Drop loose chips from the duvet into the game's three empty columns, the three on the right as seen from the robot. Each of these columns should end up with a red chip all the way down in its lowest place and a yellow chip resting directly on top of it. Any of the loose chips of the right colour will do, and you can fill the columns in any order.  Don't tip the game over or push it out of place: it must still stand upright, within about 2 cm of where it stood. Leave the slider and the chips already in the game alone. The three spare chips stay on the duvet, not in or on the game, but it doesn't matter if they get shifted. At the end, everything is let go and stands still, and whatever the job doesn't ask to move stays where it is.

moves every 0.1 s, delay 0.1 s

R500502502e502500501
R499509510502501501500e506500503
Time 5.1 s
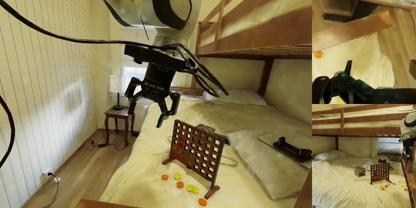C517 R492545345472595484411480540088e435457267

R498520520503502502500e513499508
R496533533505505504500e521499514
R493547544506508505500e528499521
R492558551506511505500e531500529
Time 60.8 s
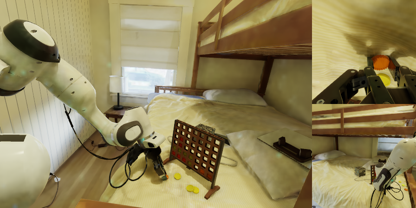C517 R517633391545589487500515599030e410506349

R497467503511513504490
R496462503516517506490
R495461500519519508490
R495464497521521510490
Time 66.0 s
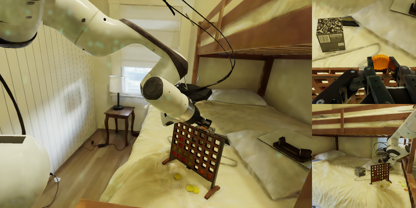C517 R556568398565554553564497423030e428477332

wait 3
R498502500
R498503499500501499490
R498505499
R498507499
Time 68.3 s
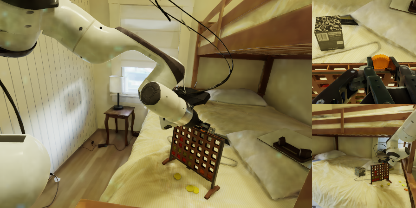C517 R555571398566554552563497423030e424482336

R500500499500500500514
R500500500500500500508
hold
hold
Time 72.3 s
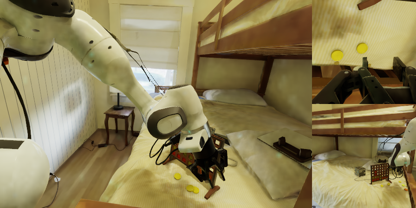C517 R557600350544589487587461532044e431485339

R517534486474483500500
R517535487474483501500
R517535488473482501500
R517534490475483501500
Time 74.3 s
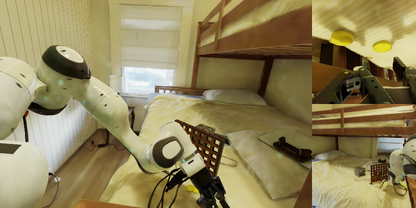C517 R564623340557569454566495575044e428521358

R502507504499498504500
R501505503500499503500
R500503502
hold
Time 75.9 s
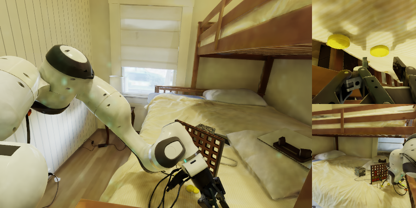C517 R565625341555570455565498576044e431521358

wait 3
R501503501
R502506501
R502506501
R503508501
R505509501
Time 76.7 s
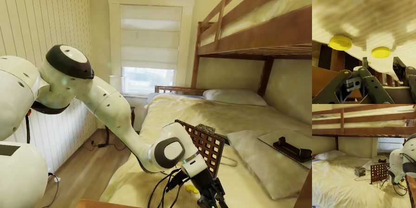C517 R564626341555571455565499576044e431521358

R506509500
R508510500
R510511500
R510509501
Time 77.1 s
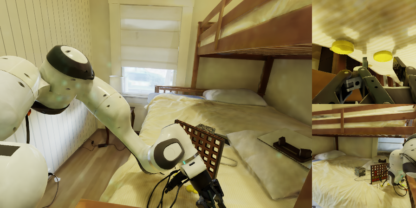C517 R563627340554571455565499576044e431521358

R511507501
R511505502
R511505502
R510505502
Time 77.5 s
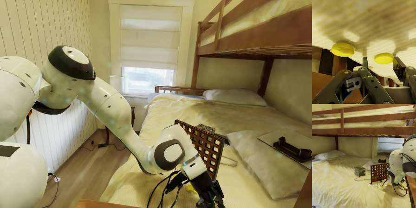C517 R563628340553572455565500576044e432521358

R510505502
R510504501
R508503501
R506502500
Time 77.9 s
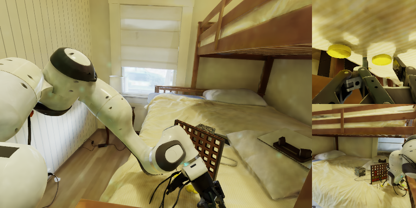C517 R565629341554571455565499576044e432522358

R503500501
hold
R499499501
R498498501
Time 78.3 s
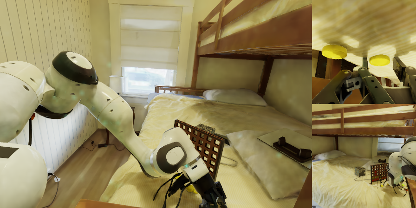C517 R566630341555570455564499577044e433524358

R498498500
R498498500
R498498500
R498499500
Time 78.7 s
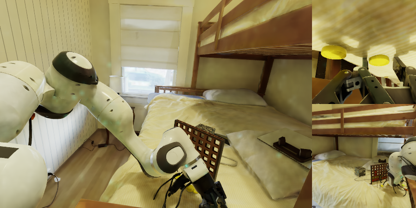C517 R566630341555570455565498576044e433524358

R498499500
R498499500
R497497500
R496496500
R496496499
R495496499
R495497498
R496499498
R496499498
R497499498
R497499498
R497499498
R497499498
R497499498
R497499498
R497499499
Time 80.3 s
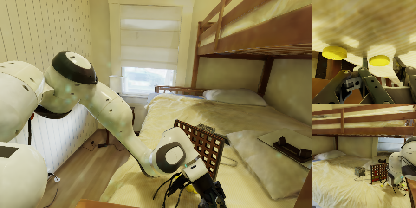C517 R566630341555570455565498576044e432524358

R498499500
hold
hold
hold
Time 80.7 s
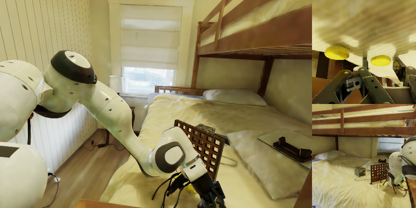C517 R565629341555570455565498576044e432524358

hold
hold
hold
R501500499500500500460
R501500499500500500460
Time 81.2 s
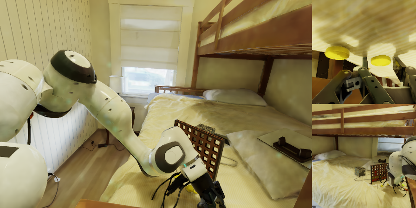C517 R565629341555570455565498576043e432524358

R501500499500500500460
R501500500500500500468
R501500500500500500470
R501500500500500500470
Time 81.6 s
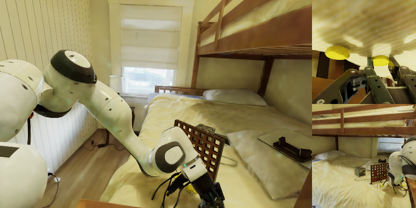C517 R565629341555570455565498576030e432523358

R501500500500500500470
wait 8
R499495501501500501490
R498490502502501501490
R495477505507505501490
R490465508512509501490
R487459510517514502490
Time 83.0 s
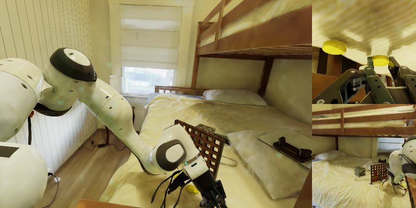C517 R567626341555571456566495575030e432521358

R482458512520517503490
R479462514522519505490
R479465515523519505490
R480468516523519505490
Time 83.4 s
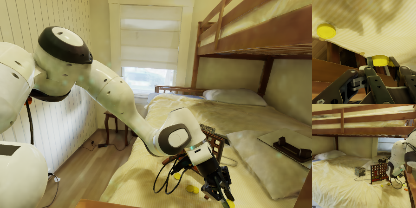C517 R567613344550578462576481563030e432509354

R481469516523519505490
R481470516523519505490
R481470517524519505490
R481470518524519504490
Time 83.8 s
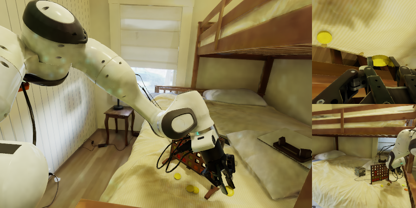C517 R566602348544586472586471543030e433497349

R481471520524518504490
R481471521524518505490
R482471522524518505490
R483470522524518505490
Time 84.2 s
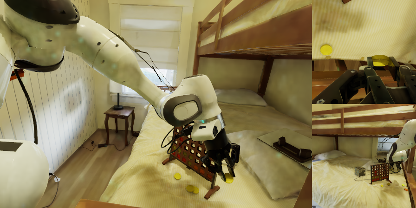C517 R565592351539591484591464519030e433488342

R483470523524518504490
R484471524524518504490
R483471525524518504490
R484472526525517504490
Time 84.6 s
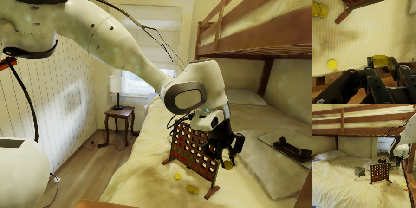C517 R564582355537593498593463494030e432481336

R485471527525517504490
R486472528525517504490
R488472529525517504490
R489473531524517504490
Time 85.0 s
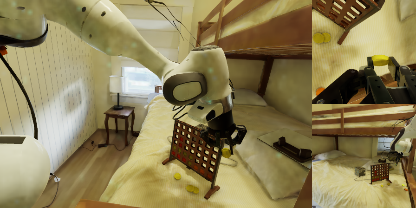C517 R563574360538592512589468469030e430475330

R491474532524517503490
R493477535524517503490
R496479538524517502490
R499485541523516501490
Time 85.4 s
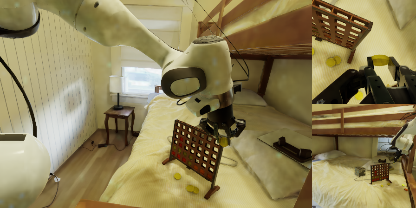C517 R563567366539589526583479448030e430472326

R502490542520514500490
R503494542517512500490e507501502
R503495534513508500490
R505497529511507500490
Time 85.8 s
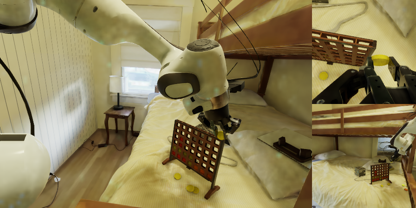C517 R563566374542583535574490434030e431471324

R506498525509506500490
R506499524509505500490
R505499523508504500490
R505499523508504500490
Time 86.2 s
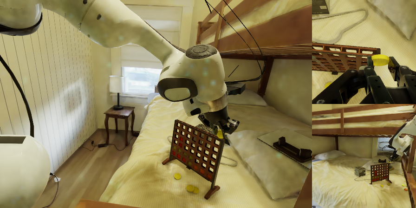C517 R565567377544581539570495429030e433472325

R504499522507503499490
R504499522507503499490
R503499520505502499490
R502498518504501499490
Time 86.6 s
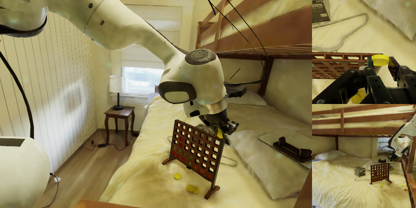C517 R566568380546579541566500425030e435472326

R501497515
R500497514
R500497513
R500497513
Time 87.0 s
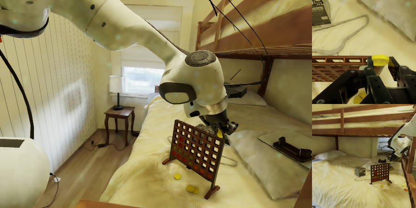C517 R567568381546578542566502425030e436473327

R500497511
R500498507
R501500502
hold
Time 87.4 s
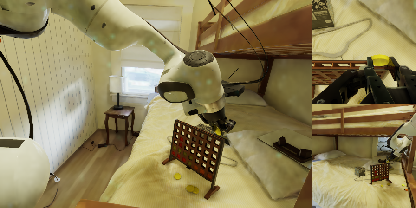C517 R566567384546577543566503425030e436473327

R501502498
R501501498
hold
hold
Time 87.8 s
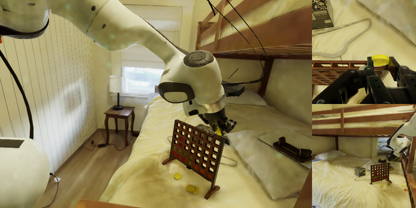C517 R567567384547577543566502425030e436473327

hold
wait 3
R499503501
R499506501500499500490
R499508501
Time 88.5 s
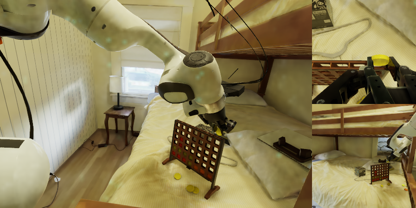C517 R567568384547577543566502425030e436473328

R499509500
R500509499
R500509499
R501507499
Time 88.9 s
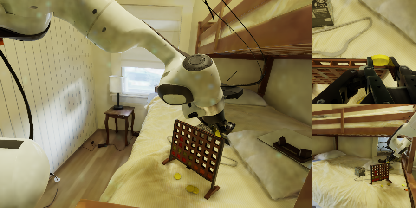C517 R566570384547577543567502426030e436474329

R501505500
R501502500
hold
hold
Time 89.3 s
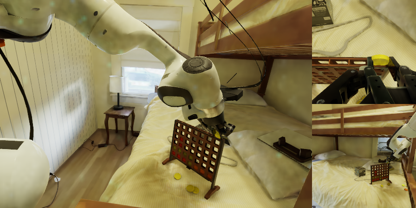C517 R566571384547577543567501426030e436474329

hold
R501501500500500500514
R500501500500500500514
R500500500500500500514
R500500500500500500508
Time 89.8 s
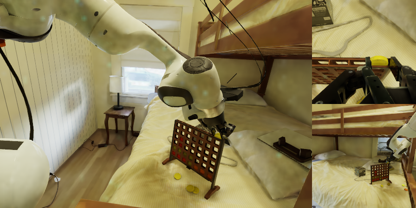C517 R566571384546577543567501426039e437474329

hold
hold
hold
hold
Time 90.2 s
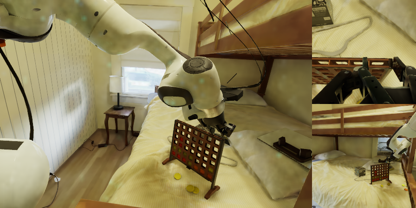C517 R566571384546577543567501426044e437474329

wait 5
R498496499
R497493498499499500500
R491487495494495500500
R485482492489492500500
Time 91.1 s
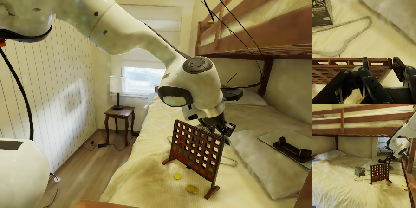C517 R567571384547577543567500426044e436474329

R478484490484488501500
R471491490481487503500
R468498488479486504500
R470502486477486503500
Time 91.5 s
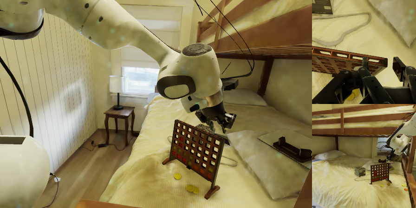C517 R564565383544582536576487436044e432473327

R472504484476487502500
R474505483475487502500
R475508483474487501500
R476510483474487500500
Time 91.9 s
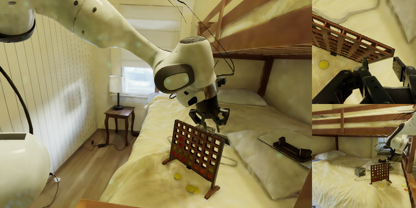C517 R557566381539589525586476455044e426475328

R477513485474487500500
R478516486473486500500
R479521487473485499500
R480525489473485499500
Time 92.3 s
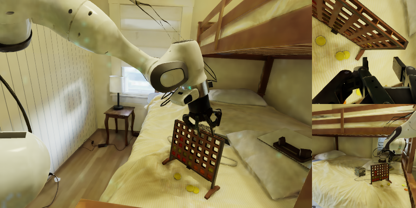C517 R551571379537592510591466475044e421479332

R481531490473485499500
R482535491473485499500
R484539492473485499500
R487542492473485499500
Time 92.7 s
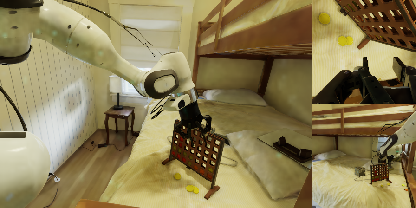C517 R545581379538592494592462498044e416486338

R493532492479490499500
R496532492480490499500
R497532493480490499500
R497529494482491499500
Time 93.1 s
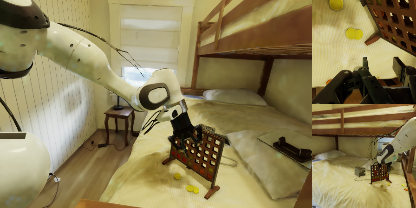C517 R541593379541590482591462518044e414494343

R497532494481490499500
R498535495480489498500
R499532495481490498500
R501535495481490497500
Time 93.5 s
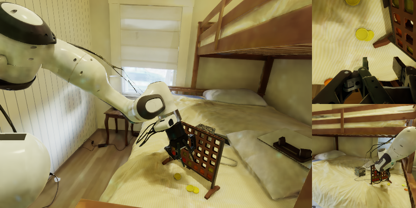C517 R538605379543586473588467534044e413502348

R504535495482490497500
R505533495483490497500
R508523495487493497500
R512517495490494497500
